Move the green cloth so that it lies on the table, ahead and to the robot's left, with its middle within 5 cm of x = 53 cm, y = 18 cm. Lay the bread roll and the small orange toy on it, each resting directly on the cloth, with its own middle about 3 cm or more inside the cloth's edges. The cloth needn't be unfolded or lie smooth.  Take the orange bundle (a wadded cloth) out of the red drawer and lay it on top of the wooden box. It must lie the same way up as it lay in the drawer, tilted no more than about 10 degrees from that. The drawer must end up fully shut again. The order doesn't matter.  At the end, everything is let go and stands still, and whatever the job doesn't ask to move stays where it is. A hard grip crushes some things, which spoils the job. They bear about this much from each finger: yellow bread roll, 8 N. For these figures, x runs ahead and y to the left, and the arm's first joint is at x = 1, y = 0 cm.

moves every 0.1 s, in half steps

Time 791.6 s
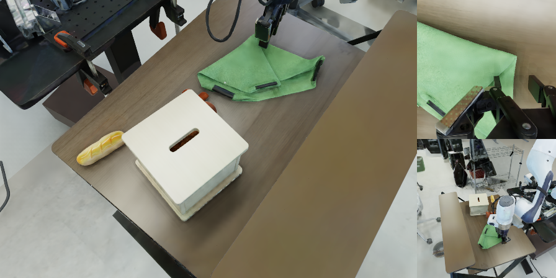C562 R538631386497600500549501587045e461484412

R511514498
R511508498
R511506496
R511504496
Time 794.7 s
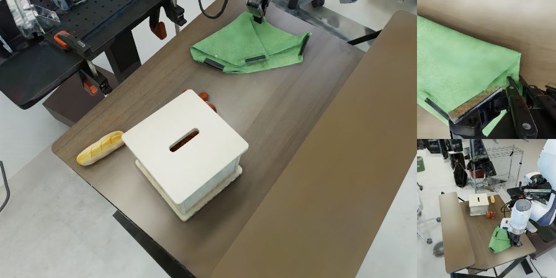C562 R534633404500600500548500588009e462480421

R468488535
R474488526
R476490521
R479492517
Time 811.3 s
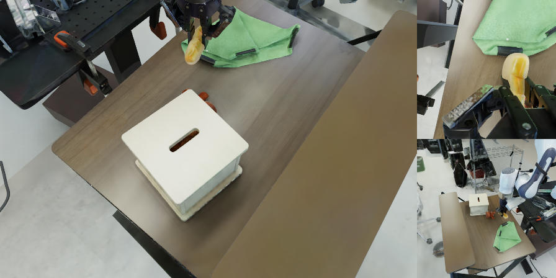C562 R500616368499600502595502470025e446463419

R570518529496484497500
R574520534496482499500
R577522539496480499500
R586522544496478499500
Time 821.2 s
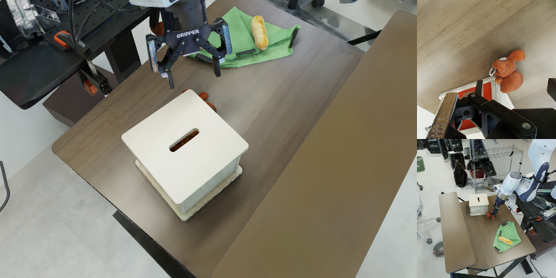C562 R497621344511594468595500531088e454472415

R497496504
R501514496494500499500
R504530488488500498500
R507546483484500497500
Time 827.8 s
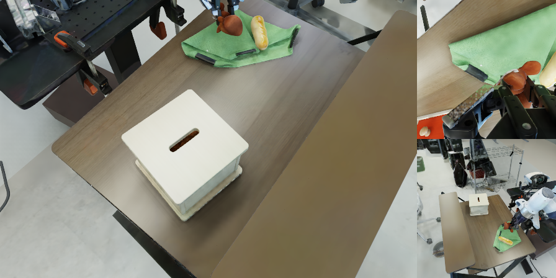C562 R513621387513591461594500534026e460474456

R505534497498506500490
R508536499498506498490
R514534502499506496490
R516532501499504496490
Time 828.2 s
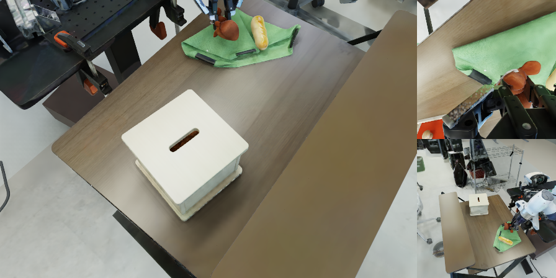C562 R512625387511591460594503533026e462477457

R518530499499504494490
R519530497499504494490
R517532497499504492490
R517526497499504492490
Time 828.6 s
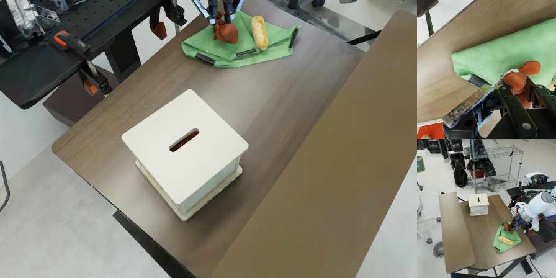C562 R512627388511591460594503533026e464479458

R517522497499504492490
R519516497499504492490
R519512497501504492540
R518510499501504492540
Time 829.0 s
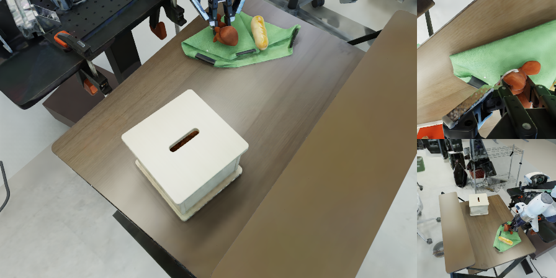C562 R512628387511591460594503533026e464480457

R516510499501504492540
R514510498499504494540
R509508497499502496540
R506506499498500498536
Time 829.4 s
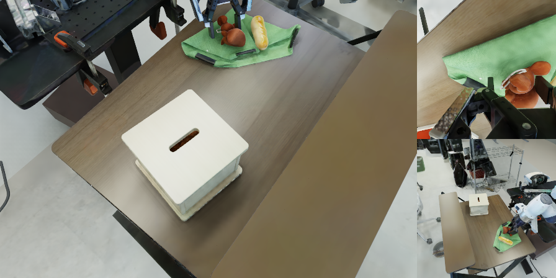C562 R514629387513591460595500531066e465482456

R502502500500500500527
R500500500500500500518
R500498500500500500510
hold
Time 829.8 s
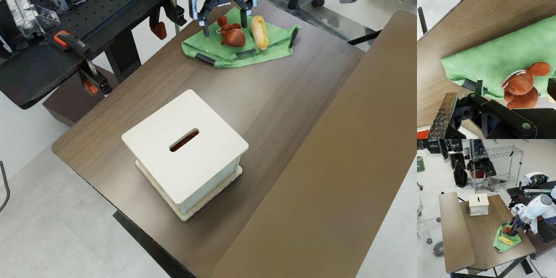C562 R514630387513591460595500531089e465482456

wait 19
R496474497
R495450495
R478422472502494502500
R461402453503488505500
R445416439505484505500
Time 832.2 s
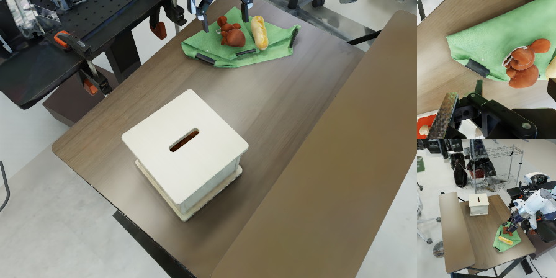C562 R513621382515590458594500533089e462476454

R436434433507480505500
R434452429509480506500
R455468450508484503500
R461476453506484501500
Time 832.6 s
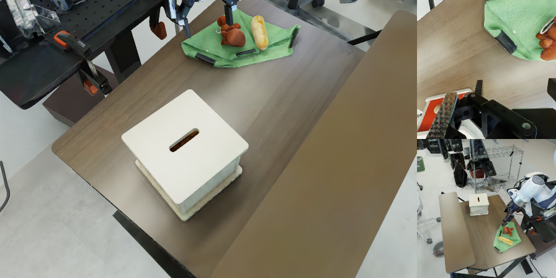C562 R504614370515591462592502539089e456467441

R467480454506482499500
R460482445504478499500
R468484456504484499500
R464484448504484501467
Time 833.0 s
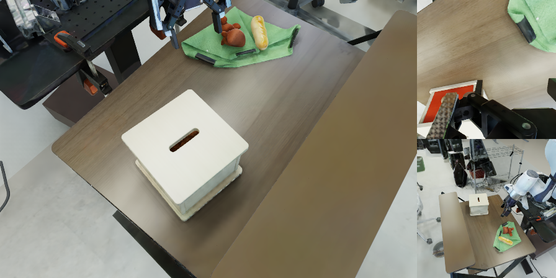C562 R498612361517592464589501546087e451464430

R464484446504484501467
R459486439504482501470
R467488452502486498480
R464490446502486498489
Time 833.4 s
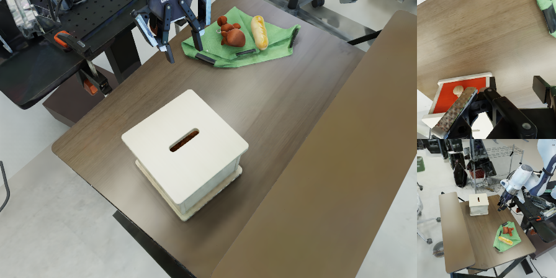C562 R492610352519592466586501551056e445462419

R464492444504484501500
R460494435504480501500
R470494445502484500500
R466496436502486500500
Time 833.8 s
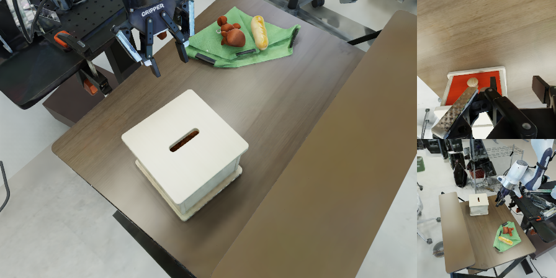C562 R486609344521593469582500557055e438461409

R471500441502486502500
R472502445504486503500
R470504447503488505500
R476506460503492505500
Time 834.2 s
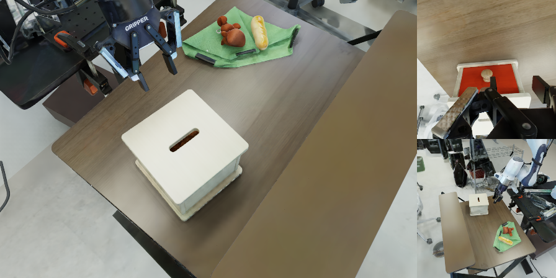C562 R482608336524592470579499561055e431461402

R481508467503492505500
R486508475503492505500
R487510478503492505500
R485512477503494507500
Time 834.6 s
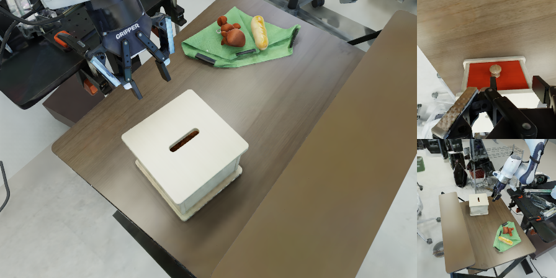C562 R479607332525592471577499564055e426461398

R485512479503496507500
R487514480503496507500
R487514482503496505500
R487514482505496505500
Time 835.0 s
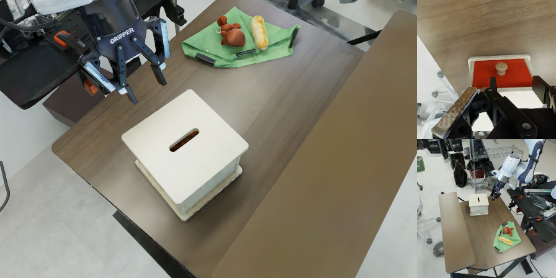C562 R478607330525592471576500564055e424461397

R488516486505496505500
R492516489503496505500
R495516493503498505500
R498518498503498505500
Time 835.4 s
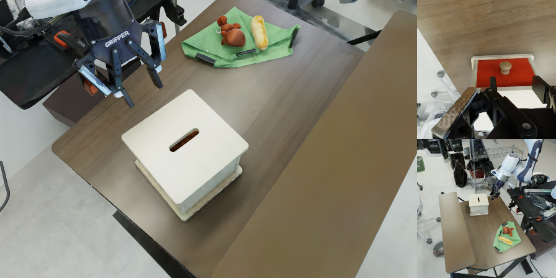C562 R477607328525593472576499565055e421461395

R500518500503498505500
R498518498503498505500
R499516496
R499514496
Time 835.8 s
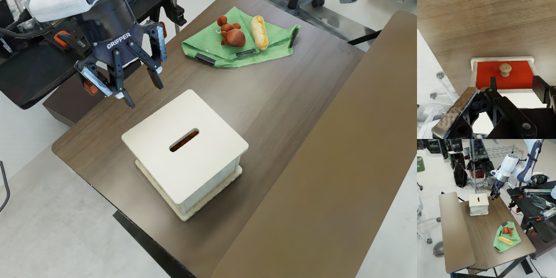C562 R477608328524593473575500566055e421461395

R501510496
R502506498
hold
hold
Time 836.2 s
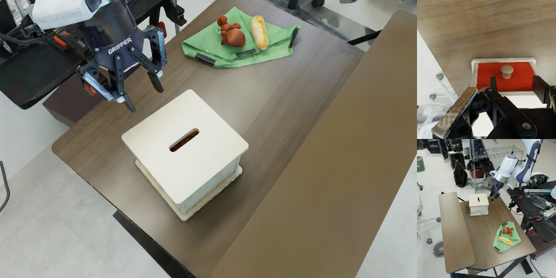C562 R477609328524593473575500566055e422463393

R500496502
R500496502
R498496502
R498496502
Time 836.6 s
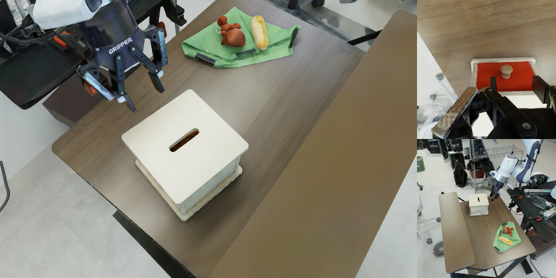C562 R477609328524593473575500566055e422463393

R498496502
R498496502
R498496502
R498496502
R503520494
R508540489
R510544487
R513554482
R517556480
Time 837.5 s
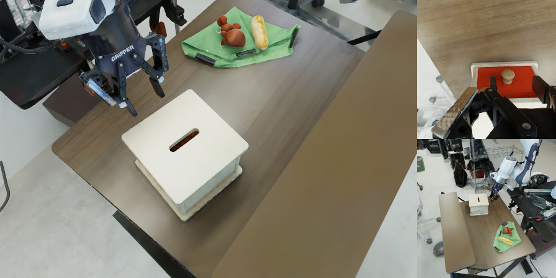C562 R477613328523594474575500566055e423465391

R520554479
R522548479
R519536483
R517532482
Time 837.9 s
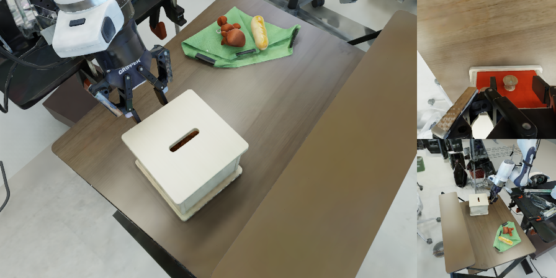C562 R478618326522594475575500566055e426469388

R515528484
R515528484
R515530484
R515532484
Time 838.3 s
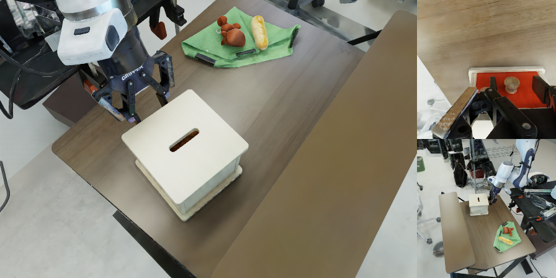C562 R479620325522594475575500566055e427471387

R514528486
R512522488
R512518490
R509514491
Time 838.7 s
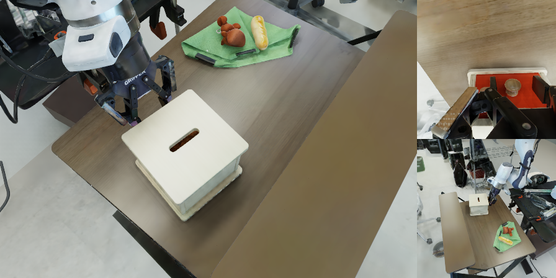C562 R479623325523594475575500566055e428473386

R509512491
R507510493
R505508497
R501504496
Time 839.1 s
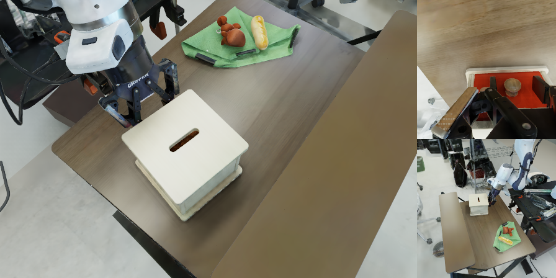C562 R481624324524593473576499565055e430475386

hold
hold
hold
hold
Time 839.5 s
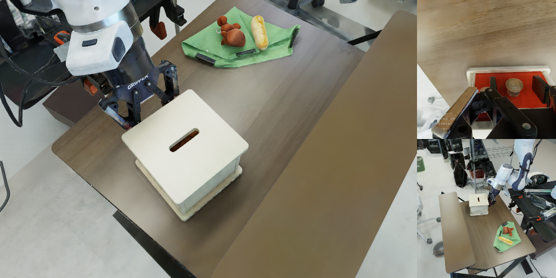C562 R481624323524593473575500566055e431475385

hold
hold
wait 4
R500498502500500500460
R500498502500500500460
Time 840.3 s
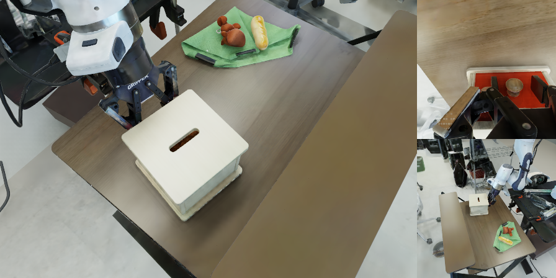C562 R481624323524593473575500566052e431475385

R500498502500500500460
R500498502500500500460
R500498502500500500467
R500498502500500500476
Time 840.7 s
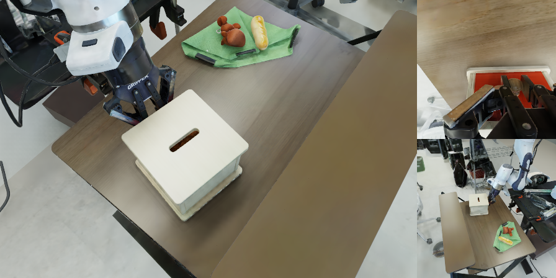C562 R481624323524593473575500566024e431475385

R500498502500500500476
R500498502500500500476
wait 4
R490498513
R482498523
R470498538
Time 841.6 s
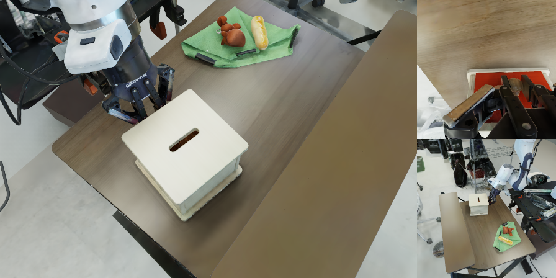C562 R479624325524593473575500566024e431475386

R460498548
R455498556
R452498557
R450498559
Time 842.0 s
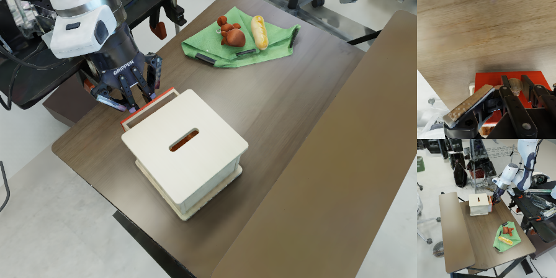C562 R473624332524593473575500566024e431473388

R452498557
R465498543
R468498537
R472498534
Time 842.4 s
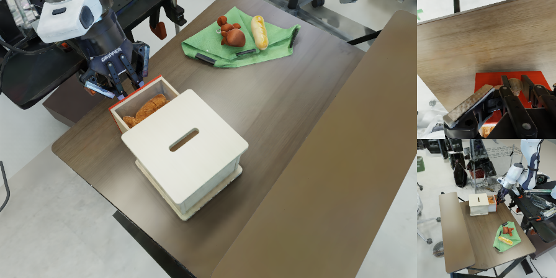C562 R468624338524593473575500566024e432471390

R475498532
R480498525
R482498521
R485498518
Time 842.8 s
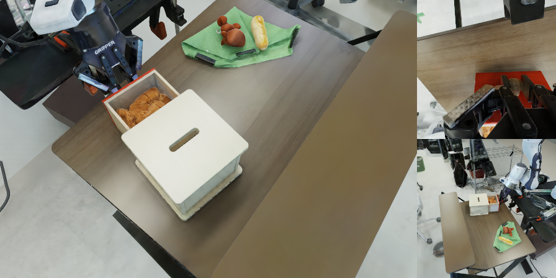C562 R464624342524593473575500566024e432471391

R487496516
R487496516
R487496516
R487496516
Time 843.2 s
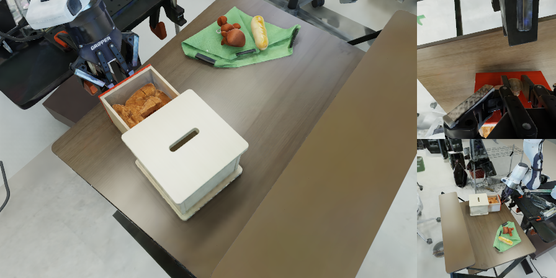C562 R462624344524593473575500566024e432470391

R492496511
R495496505e493494503
Re494494501
hold
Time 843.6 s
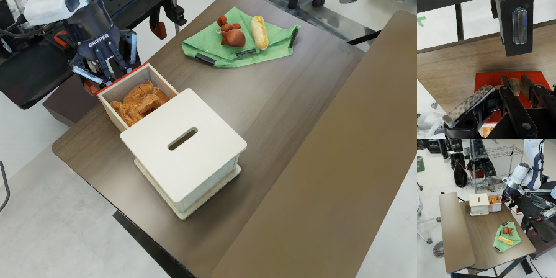C562 R461624345523593473575500566024e432470392

hold
hold
hold
hold
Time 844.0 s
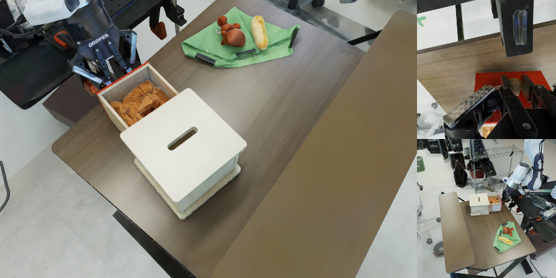C562 R461624345523593473575500566024e432470391

hold
R502498498
hold
hold
hold
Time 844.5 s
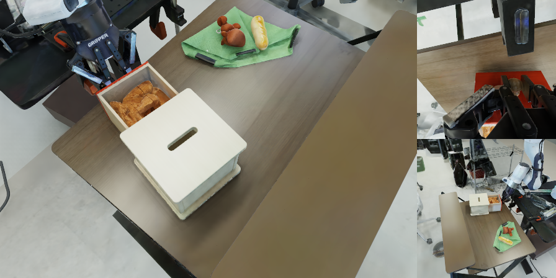C562 R461624345524593473575500566024e432470391

R502500500500500500531
R502500500500500500531
R502500500502500500531
R500504502502502502522
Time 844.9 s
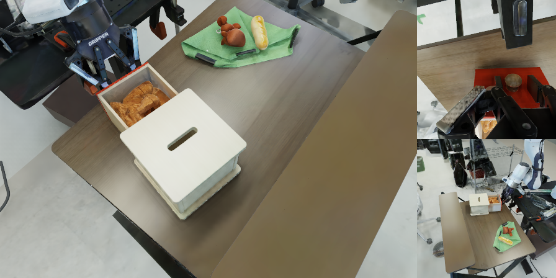C562 R462623345524593472575500566046e431469392

R497508504502502502514
R495508503502502502505
R497508504
R497508504
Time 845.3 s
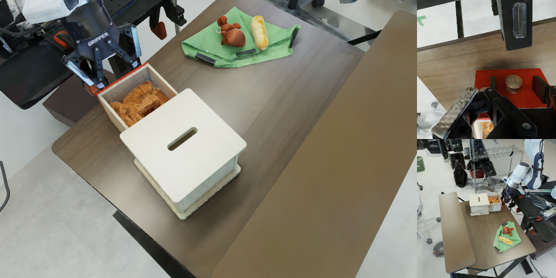C562 R461623345524593473575500566055e431469392

R500506502
R502506502
R502504500
R502504500
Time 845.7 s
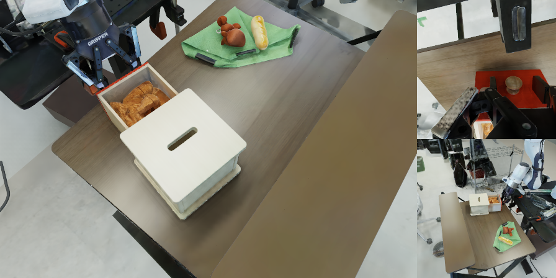C562 R461623345523593473576500566055e431469392

R502504500
R498484502
R495462505
R491424507
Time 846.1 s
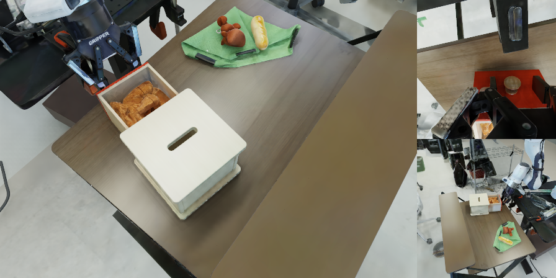C562 R462623346523593473575500566055e431468393

R486390512
R504384490
R521392471
R526416464
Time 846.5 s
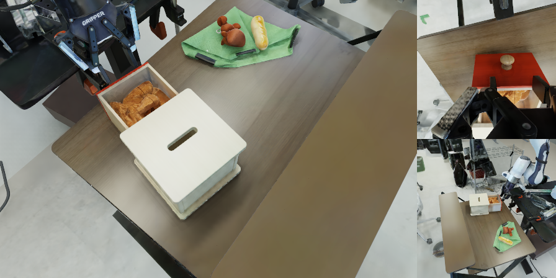C562 R463612345523594473576501565055e425459400

R534448453
R537474447
R539492444
R537500445
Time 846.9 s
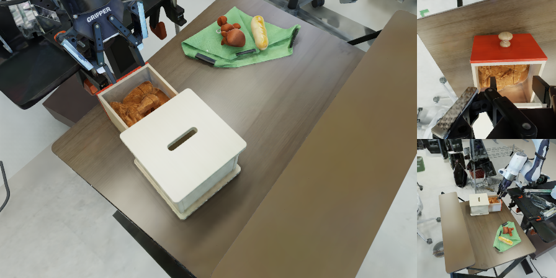C562 R469605338523594473576501565055e421456402

R528504454
R523508459
R520508465
R518506466
